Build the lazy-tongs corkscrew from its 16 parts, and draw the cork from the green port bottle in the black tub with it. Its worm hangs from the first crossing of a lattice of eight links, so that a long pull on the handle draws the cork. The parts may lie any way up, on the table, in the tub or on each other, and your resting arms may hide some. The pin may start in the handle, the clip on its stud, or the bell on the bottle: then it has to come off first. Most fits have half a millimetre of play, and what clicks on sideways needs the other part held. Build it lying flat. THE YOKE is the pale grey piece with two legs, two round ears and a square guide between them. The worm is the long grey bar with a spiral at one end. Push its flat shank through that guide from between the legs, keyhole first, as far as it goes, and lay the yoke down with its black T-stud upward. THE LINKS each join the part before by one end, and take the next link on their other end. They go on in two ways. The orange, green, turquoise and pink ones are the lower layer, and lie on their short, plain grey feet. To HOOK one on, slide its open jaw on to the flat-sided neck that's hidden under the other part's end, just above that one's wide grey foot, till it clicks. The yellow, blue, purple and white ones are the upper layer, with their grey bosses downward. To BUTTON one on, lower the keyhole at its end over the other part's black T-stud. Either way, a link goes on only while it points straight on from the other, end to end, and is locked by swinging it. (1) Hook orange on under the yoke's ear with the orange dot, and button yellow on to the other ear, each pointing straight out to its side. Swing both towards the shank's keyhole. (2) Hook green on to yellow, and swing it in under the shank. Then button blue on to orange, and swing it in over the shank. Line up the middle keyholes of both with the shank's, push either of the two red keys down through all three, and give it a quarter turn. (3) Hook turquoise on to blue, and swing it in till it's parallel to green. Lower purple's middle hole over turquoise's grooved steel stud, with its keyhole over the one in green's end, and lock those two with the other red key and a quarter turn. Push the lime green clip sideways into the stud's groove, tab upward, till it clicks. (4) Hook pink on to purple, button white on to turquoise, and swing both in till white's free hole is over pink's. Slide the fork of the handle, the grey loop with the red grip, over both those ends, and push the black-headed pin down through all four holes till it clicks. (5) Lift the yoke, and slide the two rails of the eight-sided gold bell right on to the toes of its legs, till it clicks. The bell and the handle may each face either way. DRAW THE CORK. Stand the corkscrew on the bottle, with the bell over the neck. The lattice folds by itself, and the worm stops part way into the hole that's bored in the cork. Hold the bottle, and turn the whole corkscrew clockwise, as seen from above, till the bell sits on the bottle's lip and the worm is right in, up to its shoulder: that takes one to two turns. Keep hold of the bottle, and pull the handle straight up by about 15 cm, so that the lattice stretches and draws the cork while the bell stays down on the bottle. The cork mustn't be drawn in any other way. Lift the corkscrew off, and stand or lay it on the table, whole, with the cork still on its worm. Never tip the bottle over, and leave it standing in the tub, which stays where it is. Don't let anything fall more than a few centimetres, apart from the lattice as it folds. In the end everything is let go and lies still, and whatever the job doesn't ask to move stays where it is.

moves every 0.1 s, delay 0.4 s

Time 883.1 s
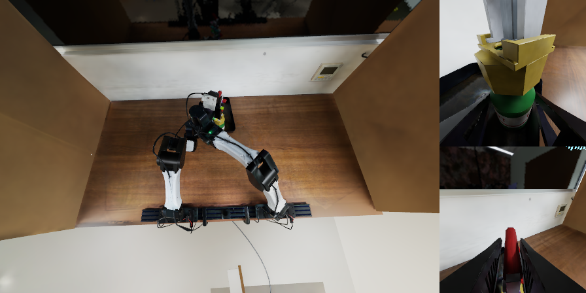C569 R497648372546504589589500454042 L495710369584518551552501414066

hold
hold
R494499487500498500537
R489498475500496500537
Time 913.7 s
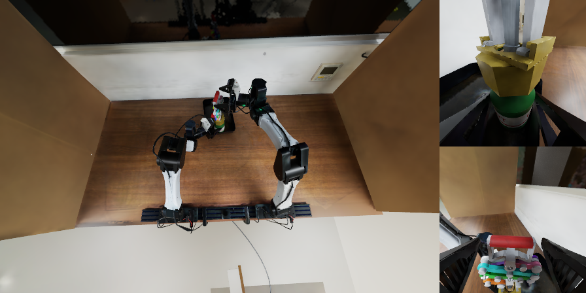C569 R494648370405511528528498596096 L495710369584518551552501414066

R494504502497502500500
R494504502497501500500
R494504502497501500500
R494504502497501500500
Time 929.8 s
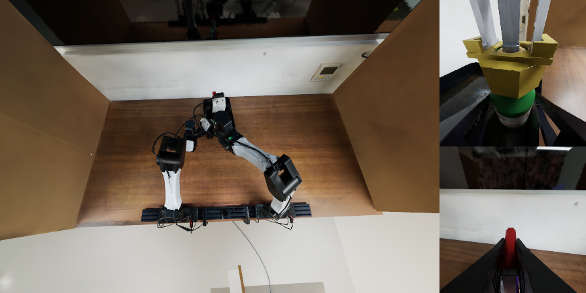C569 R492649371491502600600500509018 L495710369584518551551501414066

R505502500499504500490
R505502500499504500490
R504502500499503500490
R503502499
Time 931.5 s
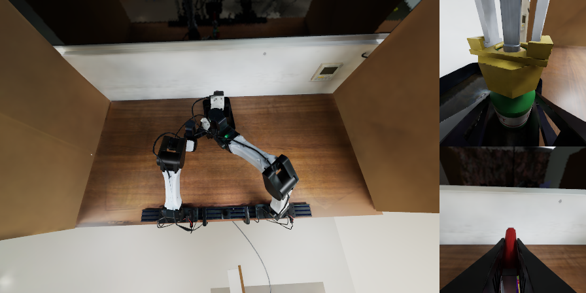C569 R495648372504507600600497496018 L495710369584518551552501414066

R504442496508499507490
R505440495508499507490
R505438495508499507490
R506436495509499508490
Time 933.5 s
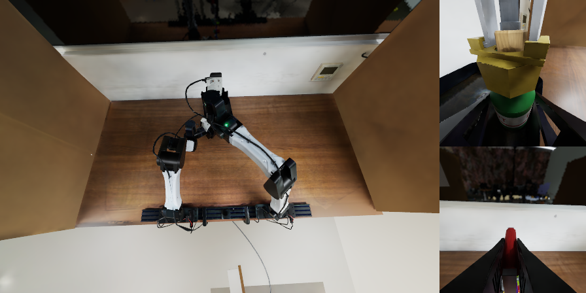C569 R493627373505509599600496496018 L495710369584518551552501415066

R492529506494498494490
R492529507494498494490
R492529507494498494490
R492528506494498494490
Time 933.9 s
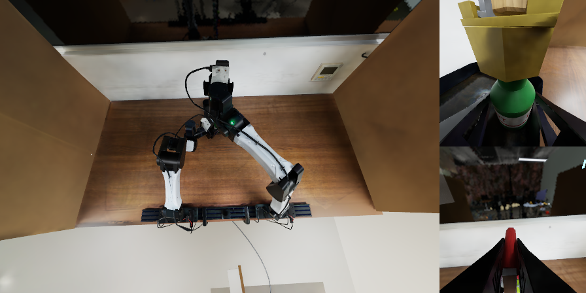C569 R497609370506498600600506495018 L495710369584518551552501415066

R492525505495498495490
R493518504496498496490
R495511504498498498490
R496507503
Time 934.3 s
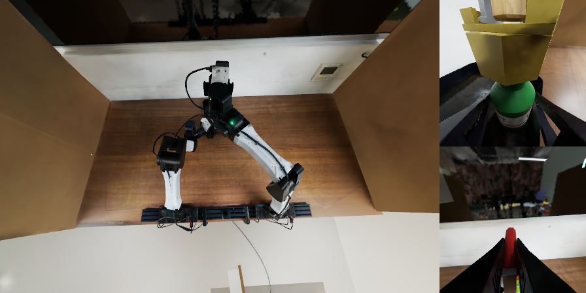C569 R497610370506500600600505494018 L495710369584518551552501415066

R497507502
R497507502
R498507502
R499506502
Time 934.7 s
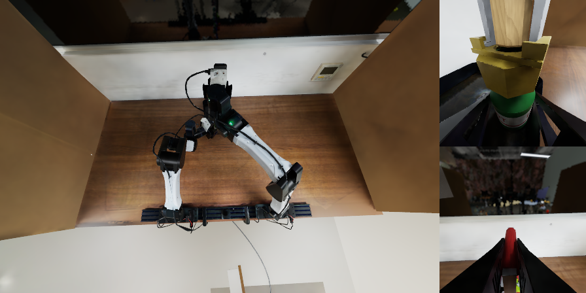C569 R496614370504502600600503496018 L495710369584518551552501415066

R499505501
R500503501
hold
hold
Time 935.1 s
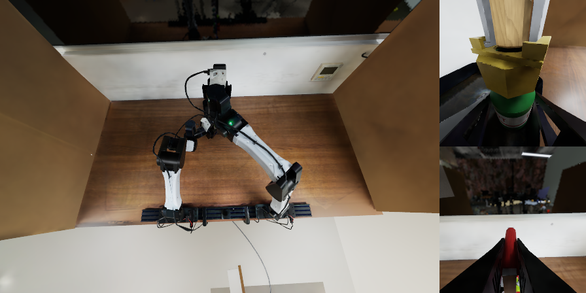C569 R495614371504502600600502496018 L495710369584518551552501415066

hold
R500496500
R500492500
R500487500
R501479499
R502470497504500503490
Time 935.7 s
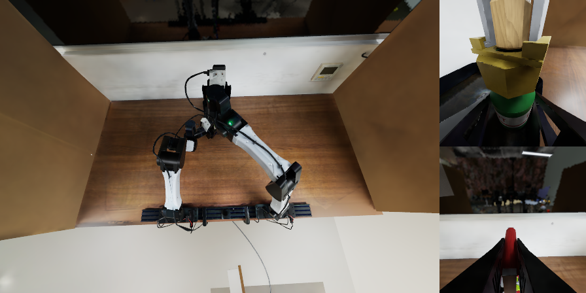C569 R495616371504503600600501496018 L495710369584518551552501415066

R503466496504501504490
R504461496506501504490
R505457497507501504490
R505456497508501503490
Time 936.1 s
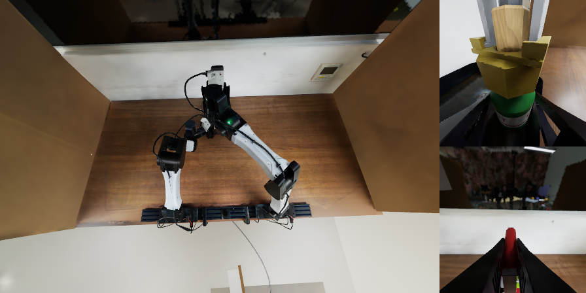C569 R494618372504507600600498497018 L495710369584518551552501415066

R505453496509501504490
R508446493510501504490
R510441491510501505490
R511447490509501506490
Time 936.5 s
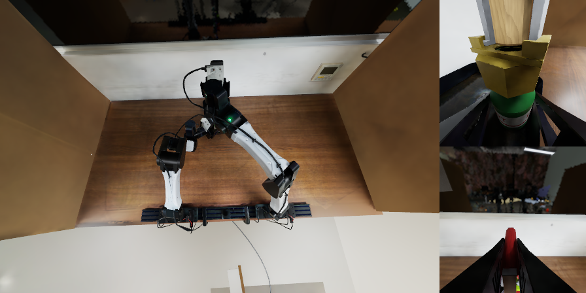C569 R494613372504506600600497497018 L495710369584518551552501415066

R510458491508501506490
R510468492507501505490
R509473493506501504490
R508473493506501504490
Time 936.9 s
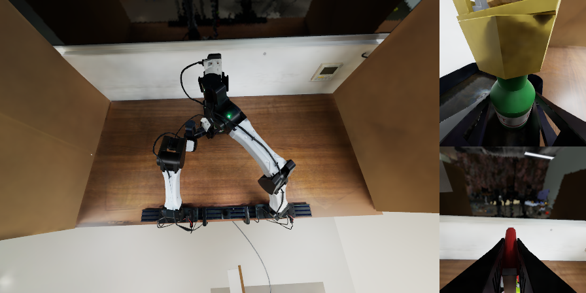C569 R493607373503503600600496497018 L495710369584518551552501415066

R508473492506501505490
R508474493506501505490
R507478494505500505490
R506485495503500503490
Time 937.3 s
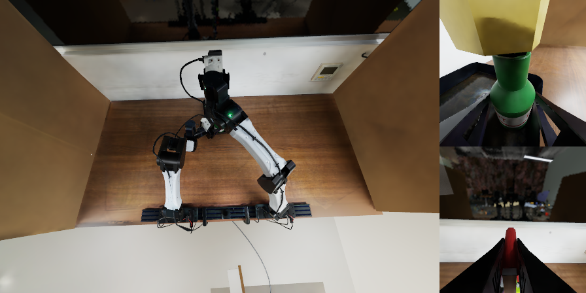C569 R493604373503501600600496497018 L495710369584518551552501415066

R504490495
R504491495
R504491496
R504492496
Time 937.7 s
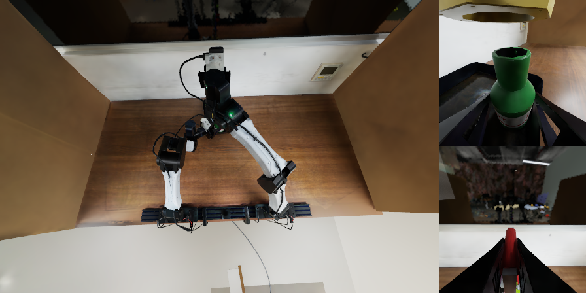C569 R494600372504498600600499496018 L495710369584518551552501415066

R504492496
R504492496
R503493496
R503494497
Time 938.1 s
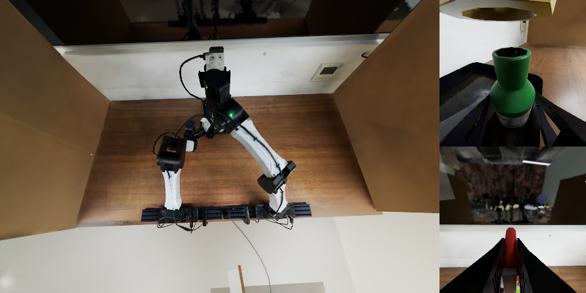C569 R494600372504498600600499496018 L495710369584518551552501415066

R502496498
hold
hold
hold
hold
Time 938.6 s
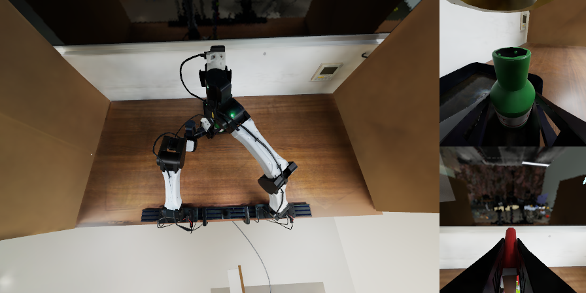C569 R495598371504497600600500496018 L495710369584518551552501415066

hold
hold
R499502501
R499502501
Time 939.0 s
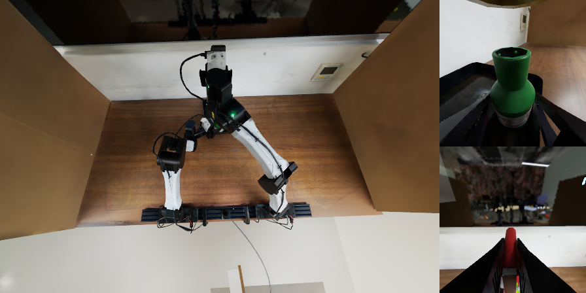C569 R495597371504496600600501496018 L495710369584518551552501415066

R500502501
R499502501
R501502497
R503503494
R508504487498500500490
R512506481
R514508476497500499490
R514510474497500499490
R512513473496500499490
R511515474496500500490
R510517475496500500490
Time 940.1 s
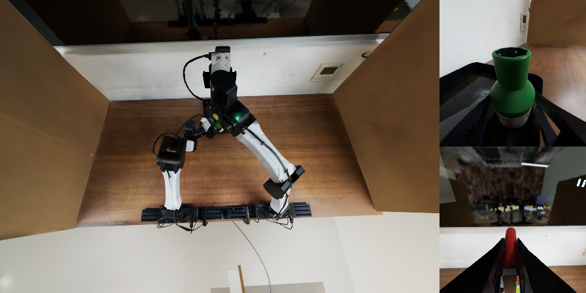C569 R499595367504496600600501496018 L495710369584518551552501415066

R510518476496500500490
R510519476495501499490
R510519477495501499490
R511521476495501499490
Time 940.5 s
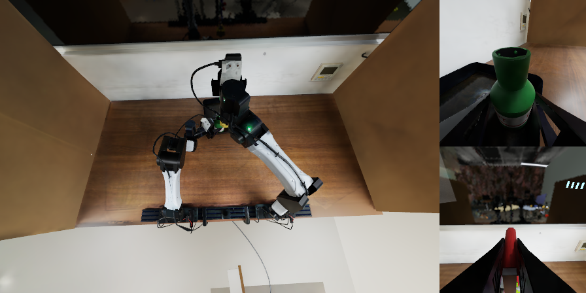C569 R505594357503497600600501497018 L495710369584518551552501415066

R511524477495501498490
R509530479494501497490
R507535481494501497490
R503544487494501497490
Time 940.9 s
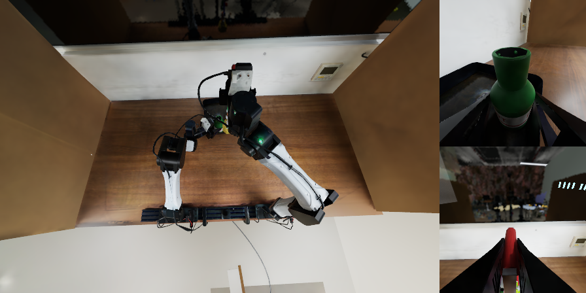C569 R511593347503497600600503497018 L495710369584518551552501415066

R500550493494501497490
R495553500494501497490
R492555503495500497490
R491555504495500497490
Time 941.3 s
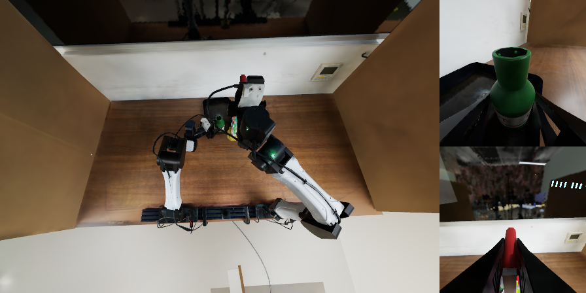C569 R517595337503498600600504497018 L495710369584518551552501415066

R492556504495500496490
R492554504496500497490
R493554503496500497490
R493554503495500496490
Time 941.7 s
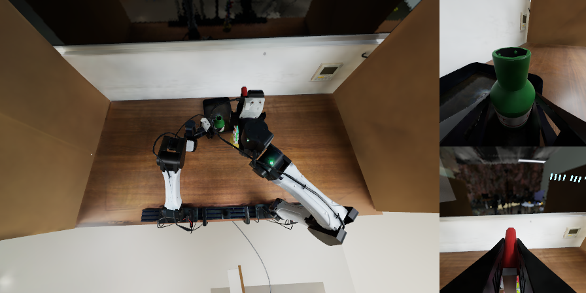C569 R518605335504499600600504496018 L495710369584518551552501415066

R494555502495500496490
R494552502496500497490
R495550501496500497490
R496544501496500497490 L500501500500500500525
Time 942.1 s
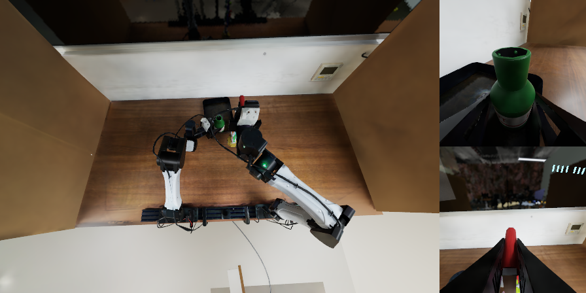C569 R518616336504499600600504496018 L495710369584518551552501415066

R496539501495500497490 L500500500500500500525
R496531501496500497490 L489498494500500500521
R496526501496500497490 L478492489
R496524501496500497490 L469488481
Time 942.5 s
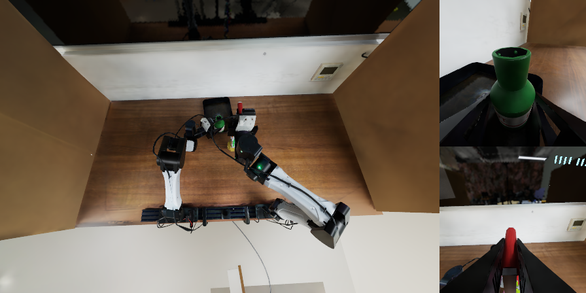C569 R517626336504500600600504496018 L495710369584518551552501415067

R496524501496500497490 L462483479
R496524501496500497490 L468476483503501500500
R496524501496500497490 L472466484506502500500
R496520501496500497490 L473456486508503500500
